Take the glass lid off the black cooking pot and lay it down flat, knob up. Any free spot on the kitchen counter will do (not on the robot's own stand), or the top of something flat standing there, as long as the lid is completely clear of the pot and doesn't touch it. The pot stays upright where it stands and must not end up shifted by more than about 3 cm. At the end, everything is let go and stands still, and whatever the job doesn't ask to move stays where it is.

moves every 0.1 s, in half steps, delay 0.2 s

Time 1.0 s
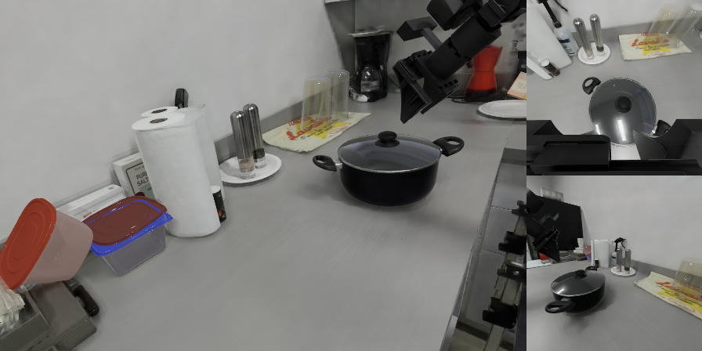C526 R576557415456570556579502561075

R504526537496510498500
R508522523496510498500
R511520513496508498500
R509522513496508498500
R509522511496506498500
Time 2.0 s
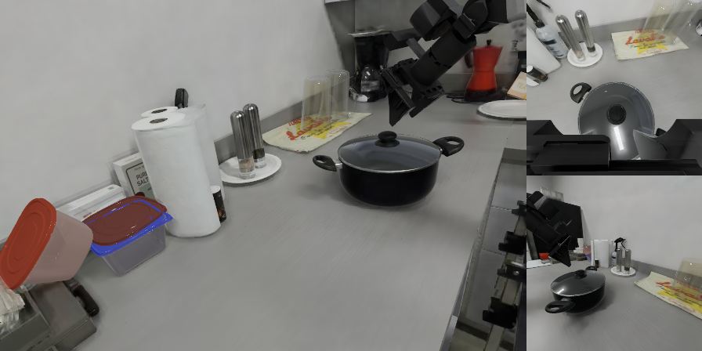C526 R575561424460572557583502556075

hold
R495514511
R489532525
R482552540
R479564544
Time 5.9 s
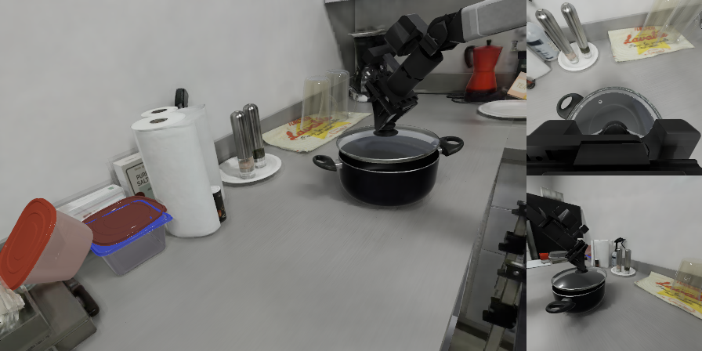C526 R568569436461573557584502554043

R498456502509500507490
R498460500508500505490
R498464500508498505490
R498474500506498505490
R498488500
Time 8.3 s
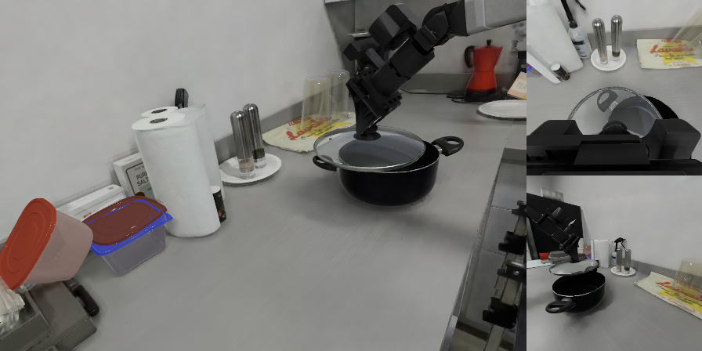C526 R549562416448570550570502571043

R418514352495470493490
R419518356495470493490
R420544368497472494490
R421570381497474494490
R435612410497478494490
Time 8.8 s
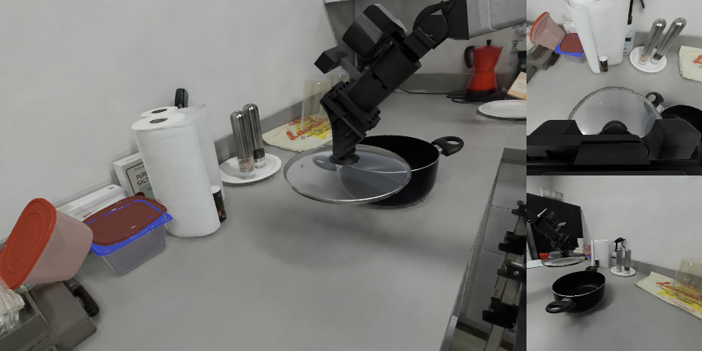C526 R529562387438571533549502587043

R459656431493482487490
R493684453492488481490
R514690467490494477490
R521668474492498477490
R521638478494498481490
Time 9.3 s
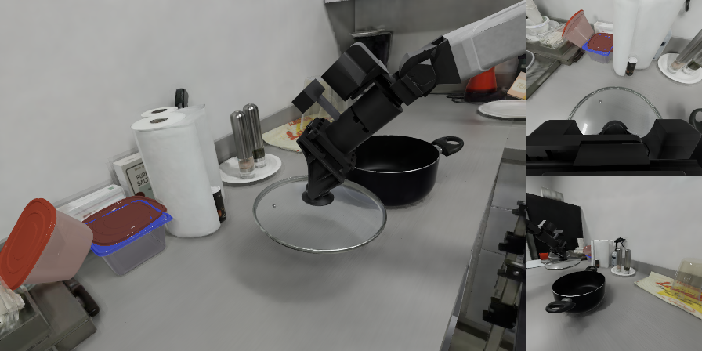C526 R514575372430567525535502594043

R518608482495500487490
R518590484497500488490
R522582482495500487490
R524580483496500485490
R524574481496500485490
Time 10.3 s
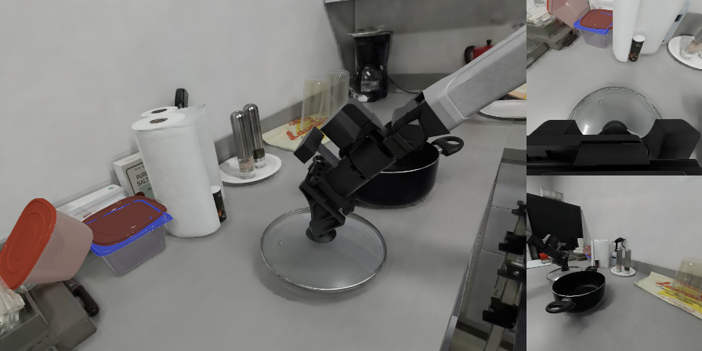C526 R515593372431569524535502594043

R522552482495500487490
R516534486497500492490
R505512492
R500502496
hold
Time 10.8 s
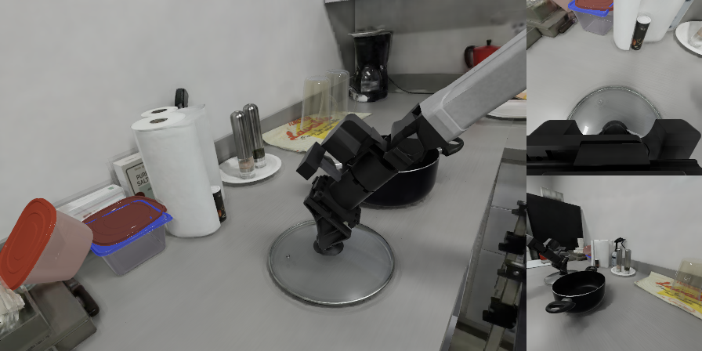C526 R517600370435573523535502594043

hold
hold
R502502500500500500533
R502500500500500500533
R502500500500500498531
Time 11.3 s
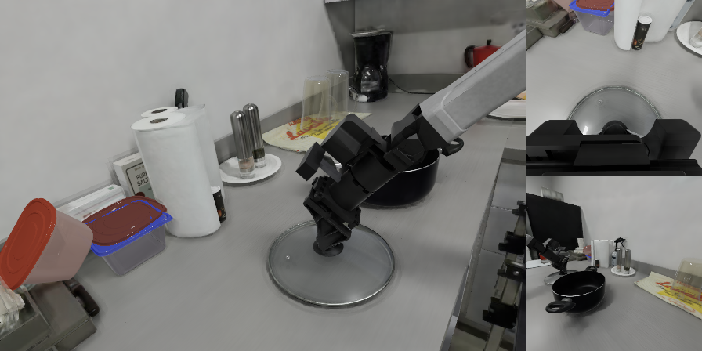C526 R517600370435573522535502594043

R506504497498500496510
R506502497
R504500498
R513486495
R521472492
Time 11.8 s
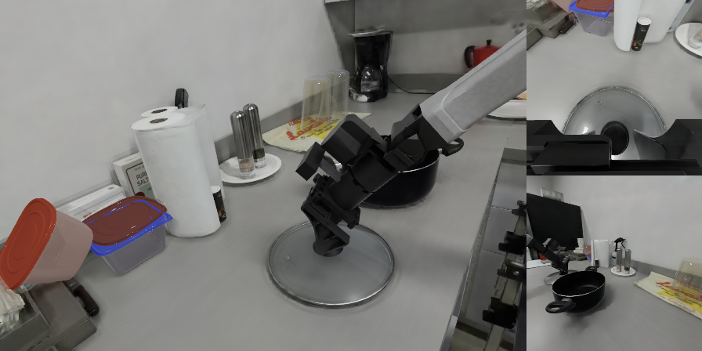C526 R517600370435573523535502594074

R536440486
R548410483
R544394483
R538392486501500506500
R527418489
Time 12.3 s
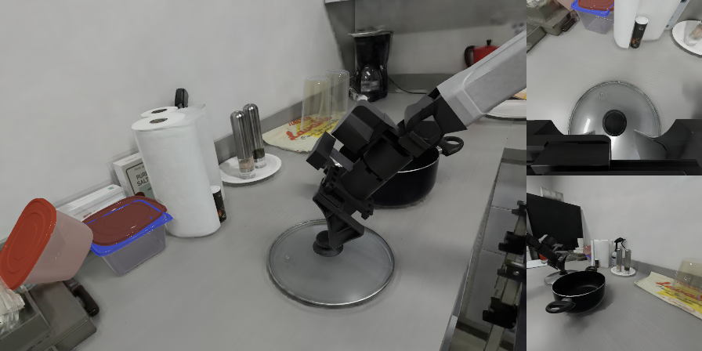C526 R524592368437574522535502594074

R519442492
R506464499
R496472502
R492472503503500506500
R492472503503500508500
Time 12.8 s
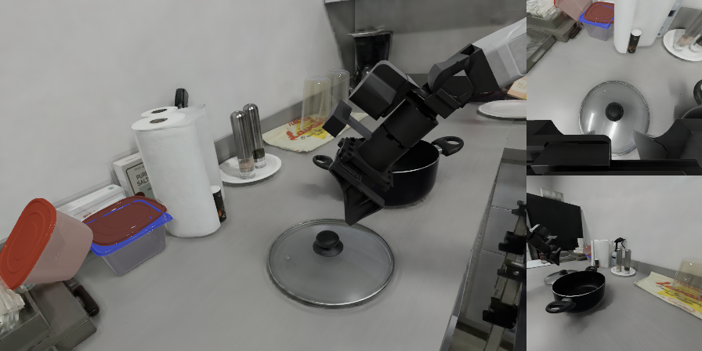C526 R530581366438575522535502594074

R492472503503500508500
R492472503501500506500
R492476503501500506500
R492484503
R496490502
R496494502
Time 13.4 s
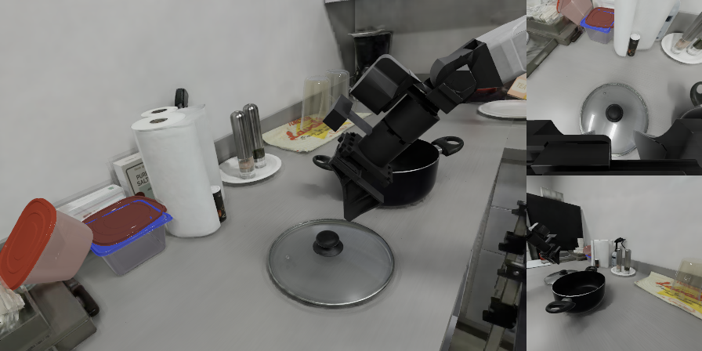C526 R529579366436574523535502594074

R496494502
R496496500
hold
hold
hold
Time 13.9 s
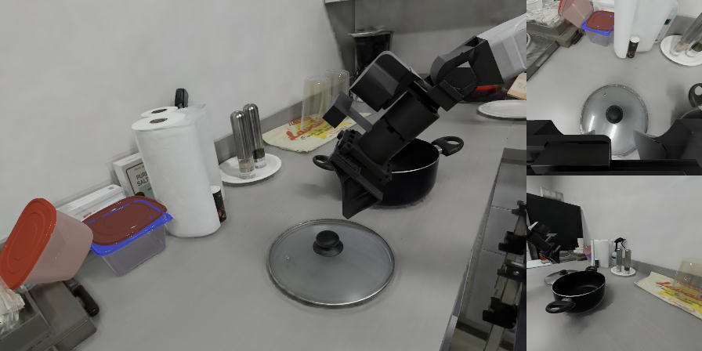C526 R529578366436573523535502594074

hold
hold
hold
hold
hold
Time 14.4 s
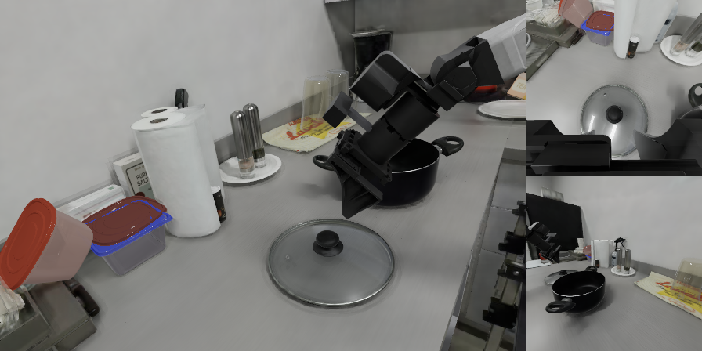C526 R529578366436573523535502594074

hold
hold
hold
hold
hold
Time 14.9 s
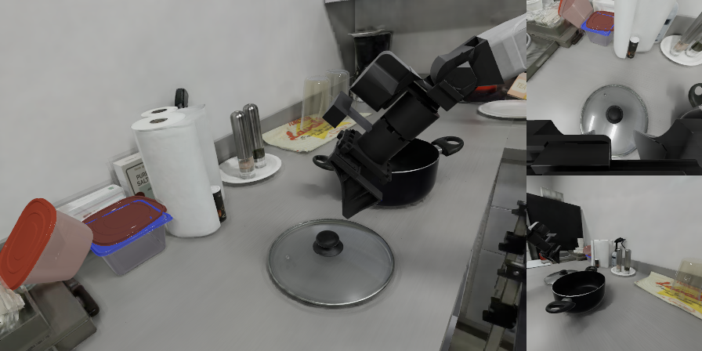C526 R529577366435573523535502594074

done
